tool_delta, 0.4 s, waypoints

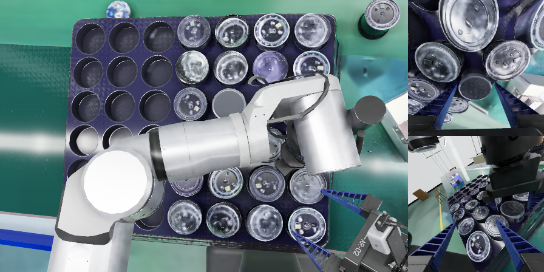R 83 689 -91, -83 32 47, 56 39 73, 96. L 89 769 33, 3 100 -2, 75 -1 66, 91. Camera 901, -16 98 7, 99 16 0

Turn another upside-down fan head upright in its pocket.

R500500500500500500499 L500499501501500500463
